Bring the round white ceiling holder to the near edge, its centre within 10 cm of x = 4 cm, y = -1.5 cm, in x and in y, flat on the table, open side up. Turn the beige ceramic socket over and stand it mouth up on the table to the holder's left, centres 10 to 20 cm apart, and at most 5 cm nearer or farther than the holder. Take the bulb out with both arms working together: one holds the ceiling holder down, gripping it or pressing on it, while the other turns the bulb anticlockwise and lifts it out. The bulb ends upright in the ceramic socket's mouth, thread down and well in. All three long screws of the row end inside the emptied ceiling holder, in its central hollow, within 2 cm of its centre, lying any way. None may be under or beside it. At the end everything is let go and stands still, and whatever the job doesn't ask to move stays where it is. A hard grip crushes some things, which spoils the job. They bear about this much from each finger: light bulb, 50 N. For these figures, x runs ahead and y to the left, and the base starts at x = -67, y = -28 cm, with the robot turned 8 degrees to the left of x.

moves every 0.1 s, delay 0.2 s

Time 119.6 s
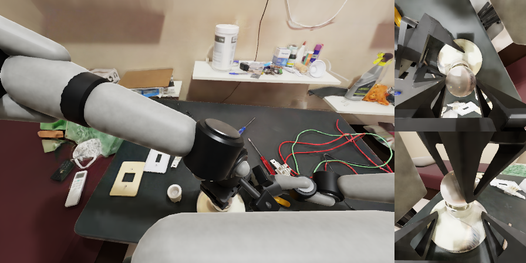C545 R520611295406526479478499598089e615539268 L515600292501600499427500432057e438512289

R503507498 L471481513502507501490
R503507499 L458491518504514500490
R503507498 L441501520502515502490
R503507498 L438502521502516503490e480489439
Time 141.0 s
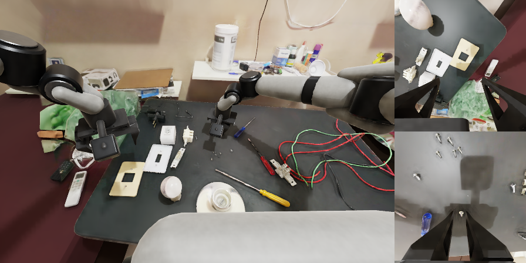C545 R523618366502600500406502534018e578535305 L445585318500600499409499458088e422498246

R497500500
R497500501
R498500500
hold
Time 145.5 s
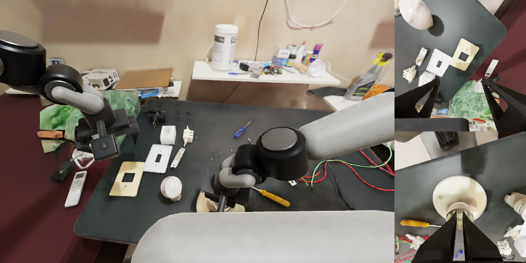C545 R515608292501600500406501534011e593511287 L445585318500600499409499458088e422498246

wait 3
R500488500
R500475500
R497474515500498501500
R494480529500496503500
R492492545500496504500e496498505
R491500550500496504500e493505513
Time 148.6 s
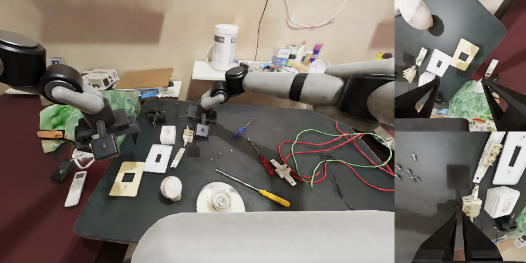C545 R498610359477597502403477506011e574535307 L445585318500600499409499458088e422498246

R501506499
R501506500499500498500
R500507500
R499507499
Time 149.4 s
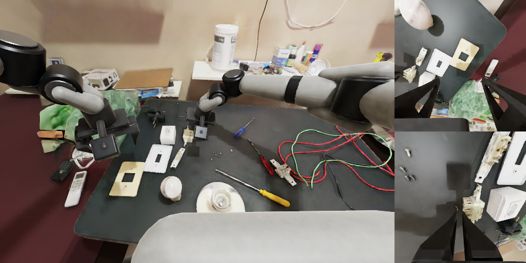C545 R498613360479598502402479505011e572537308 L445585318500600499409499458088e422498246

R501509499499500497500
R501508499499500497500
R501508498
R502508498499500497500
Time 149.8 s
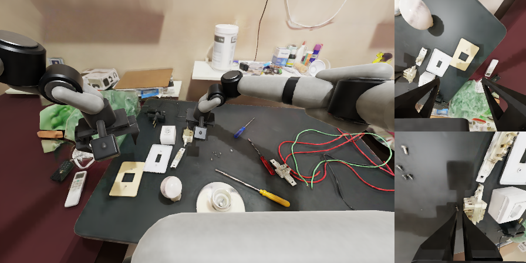C545 R497615360481598502402481506011e571538308 L445585318500600499409499458088e422498246

R502509498499500497500
R501508498
R501508497
R502508498
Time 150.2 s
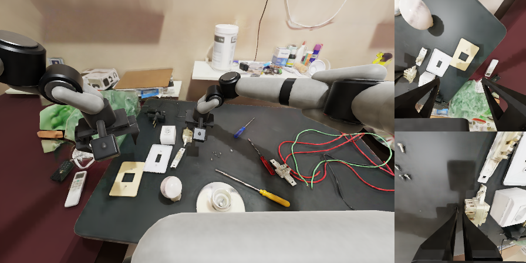C545 R497616360483598502402483506011e570538308 L445585318500600499409499458088e422498246

R502508498
R502508498
R501508498
R501509498
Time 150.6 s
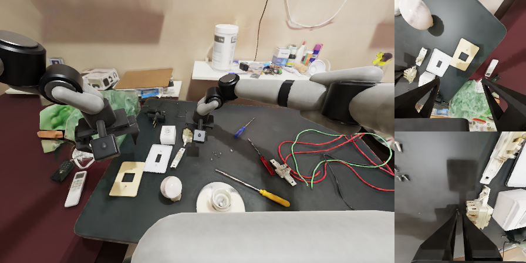C545 R498618360484599502402484506011e569539308 L445585318500600499409499458088e422498246

R501507497
R501505497
R500500500
hold
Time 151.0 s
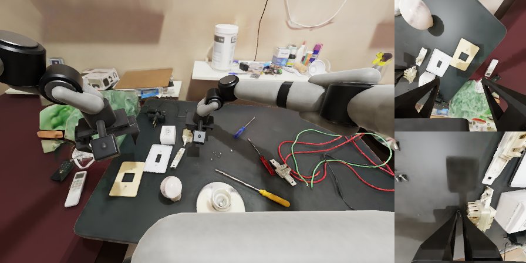C545 R498619360484599502401484506011e569540308 L445585318500600499409499458088e422498246

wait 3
R502501499500501498500
R503501499500501495500
R503501497499501493500
R501501495499500493500
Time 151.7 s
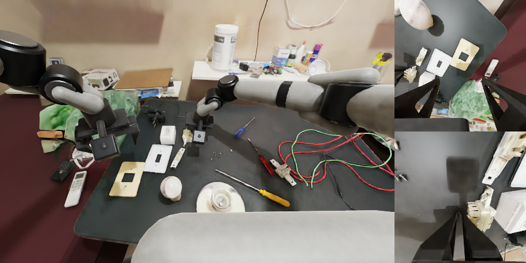C545 R496622364485599502401485506011e566543312 L442588322500600499409499458088e420501250

R501501496500500496500
R501501498
R502501499
R502502500
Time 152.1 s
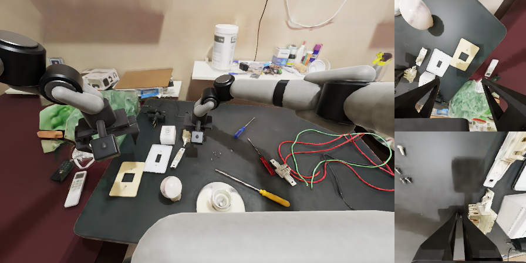C545 R496623363492600501401491506011e565542312 L442588322500600499409499458088e420501250

R502502500
R502501499
R502501499
R502501499
hold
R501501500499500500489
R501501500499500500489
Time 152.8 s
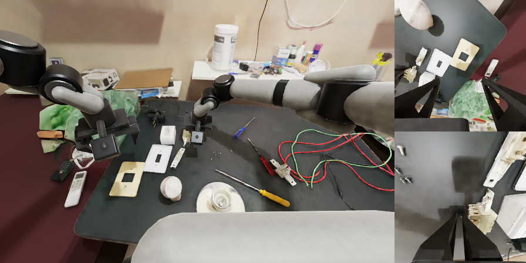C545 R496623363492600502401492506011e565542312 L442588322500600499409499458088e420501250

hold
hold
hold
hold
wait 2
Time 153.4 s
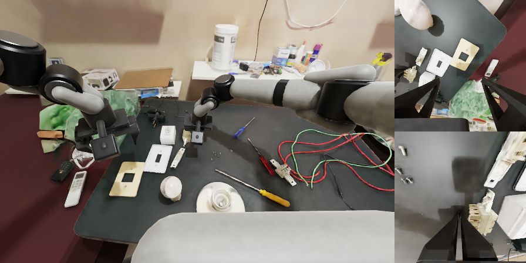C545 R496623363492600501401492506004e565542312 L442588322500600499409499458088e420501250

hold
R500487500
R500475500
R501461498501500499496
R502451497
R505457481503500498496
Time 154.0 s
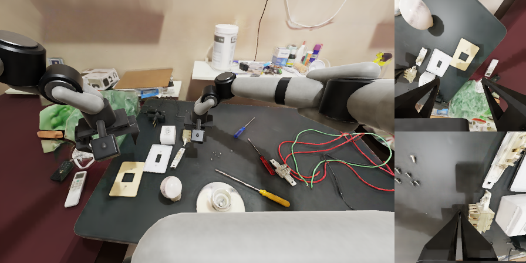C545 R497619361493600499400493507004e566539312 L442588322500600499409499458088e420501250

R511468467502501497496
R516484454e535480482
R518492452e535486480
R519497449501501498496
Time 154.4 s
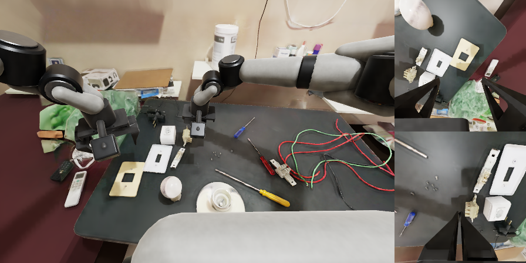C545 R497604351494600500400494506004e574529308 L442588322500600499409499458088e420501250

R518498448
R514493452502500499496
R514494451
R514496450502501499496e521489478
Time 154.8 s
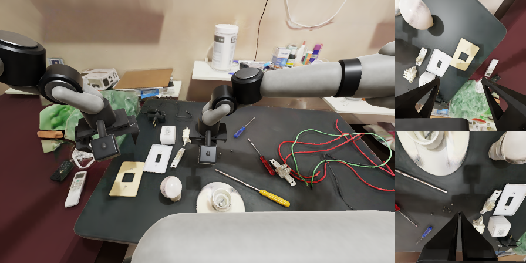C545 R504604329498600499400498506004e586523300 L442588322500600499409499458088e420501250

R514495450502501499496e519489477
R513496452
R514497455501500498496
R508503471
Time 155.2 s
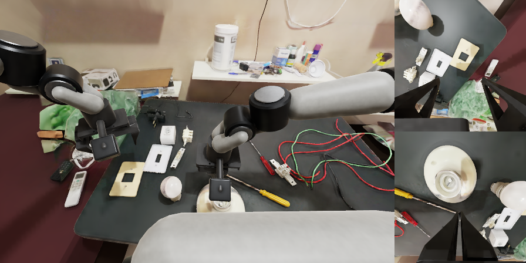C545 R510603307499600499400499506004e593519292 L442588322500600499409499458088e420501250

R505512482
R501509495e495494500
R498502499e495492500
R497497504
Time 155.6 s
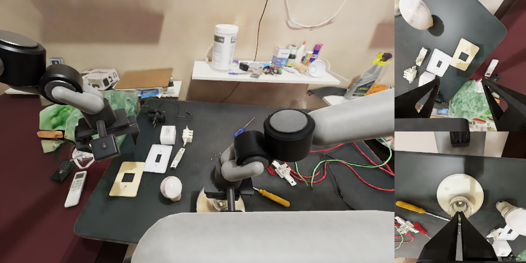C545 R514606295502600499400502506004e596517288 L442588322500600499409499458088e420501250

R498498502
R498498502
R497497503
R498498501
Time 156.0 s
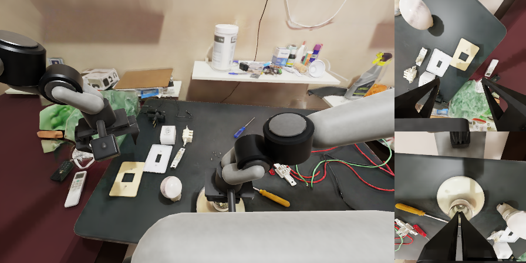C545 R514607294501600499400502506004e595516288 L442588322500600499409499458088e420501250

hold
hold
hold
hold
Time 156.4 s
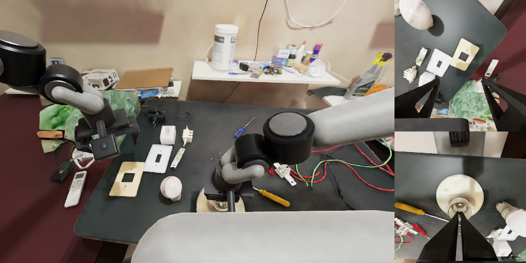C545 R514606295501600500400501506004e595515288 L442588322500600499409499458088e420501250

R499506499
R498512498
R499515498
R500514498e492500507
R501510499e492496504
R501505500
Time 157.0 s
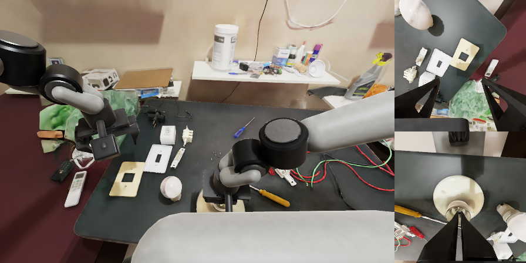C545 R513610295500600500400500506004e593517290 L442588322500600499409499458088e420501250

R501502501501500500514
R501502500500501500507
R501501500500500500505
hold
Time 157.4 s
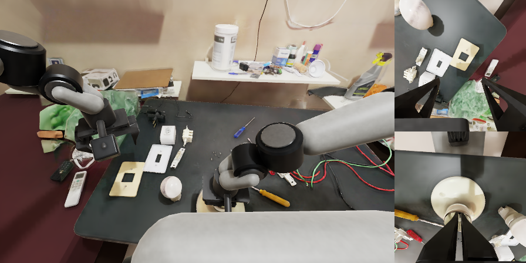C545 R513612294500600500400500506009e592516291 L442588322500600499409499458088e420501250

hold
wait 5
R500488500
R501475500
R511469509500502499505
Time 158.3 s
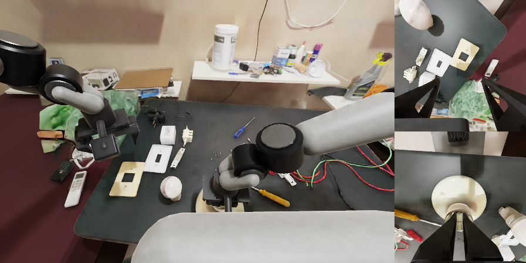C545 R513612294500600500400500506011e592515290 L442588322500600499409499458088e420501250

R521470513500503499505
R537478523500506499513e516476459
R545484530501507499511e515479458
R549487537502508499517
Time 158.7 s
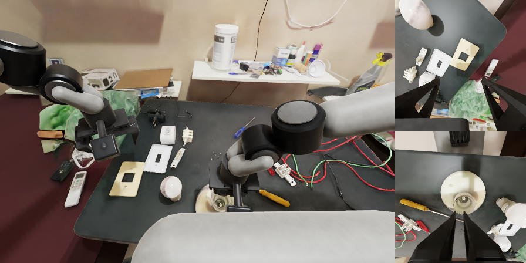C545 R518602297500600499400500507017e596509282 L442588322500600499409499458088e420501250

R548487533500507500511
R547486532500507501517
R547485533501508501511
R544487529501507500515
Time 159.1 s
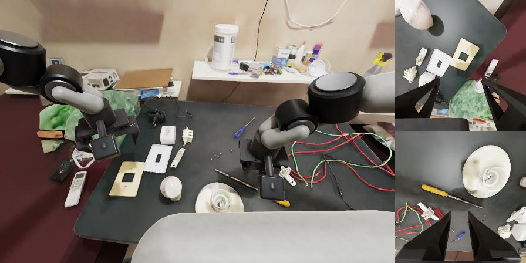C545 R536597310501600499401501515037e602504268 L442588322500600499409499458088e420501250

R541488528501506500510
R531491521500505501511
R524493517500504501506
R510497507
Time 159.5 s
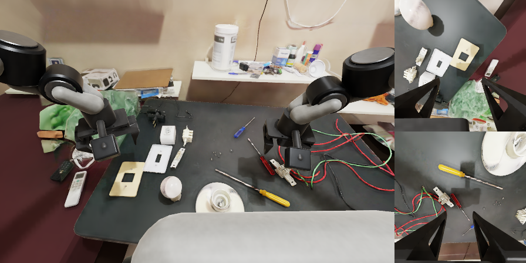C545 R554592322502600501403501523054e604504263 L442588322500600499409499458088e420501250

R502498502
R498499499
R498499499
hold
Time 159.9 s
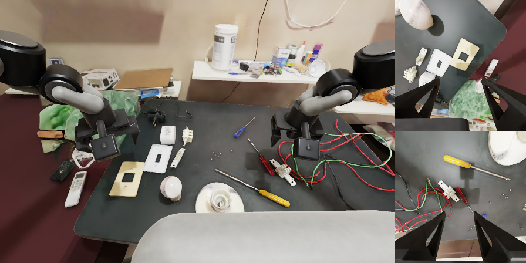C545 R559591326502600501403501526058e604504262 L442588322500600499409499458088e420501250

hold
hold
hold
hold
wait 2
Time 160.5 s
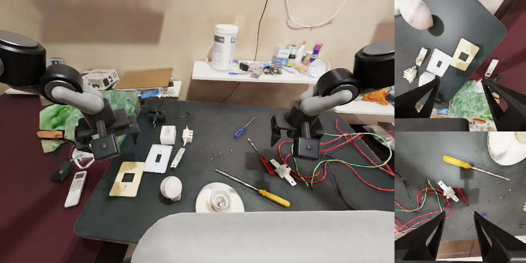C545 R558591326501600501403501526058e604504262 L442588322500600499409499458088e420501250

hold
hold
hold
hold
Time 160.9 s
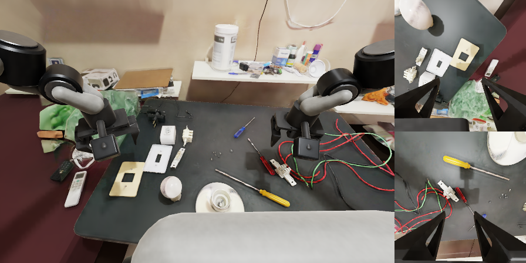C545 R558591326501600501403501526058e604504262 L442588322500600499409499458088e420501250

hold
hold
hold
hold
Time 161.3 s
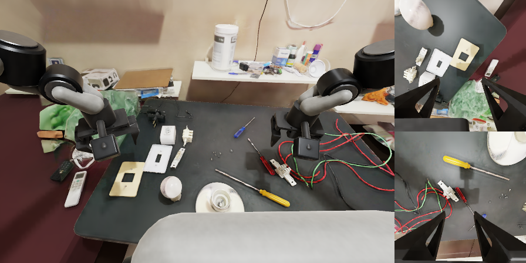C545 R558591326501600501403501526058e604504262 L442588322500600499409499458088e420501250

done
